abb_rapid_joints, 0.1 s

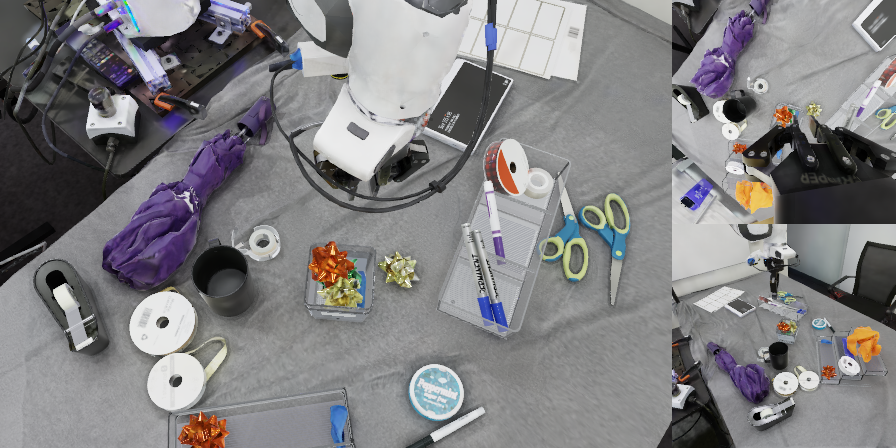R joints -1 24 -12 -101 3 119 25, 611 -132 237, -12 -2 -99, 63 77 -9, 26. Camera 832 -431 847, -31 34 -89, 75 66 0
MoveAbsJ [-0.9,24.0,-11.9,-100.8,2.5,118.7,24.6], vmax, fine, tool0;
g_MoveTo 25.9;

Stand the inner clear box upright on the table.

MoveAbsJ [-0.6,31.7,-12.7,-92.0,3.1,118.3,32.1], vmax, fine, tool0;
g_MoveTo 26.1;
